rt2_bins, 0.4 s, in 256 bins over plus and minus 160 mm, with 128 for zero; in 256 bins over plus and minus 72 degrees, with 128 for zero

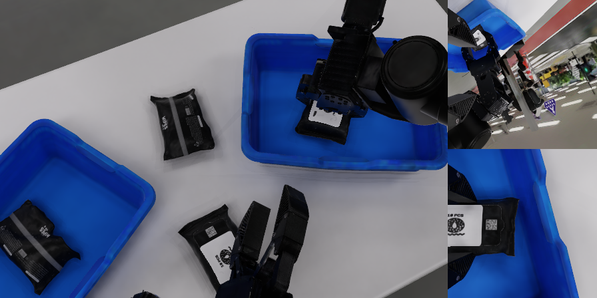R 551 -289 29, 23 -24 -94, -69 -72 1, 65. L 384 -82 211, 76 -64 -10, -23 -41 88, 65. Camera 214 66 810, 39 -18 -90, -42 -91 0

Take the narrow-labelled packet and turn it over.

0 111 155 182 136 124 128 196 128 128 128 128 128 128 97
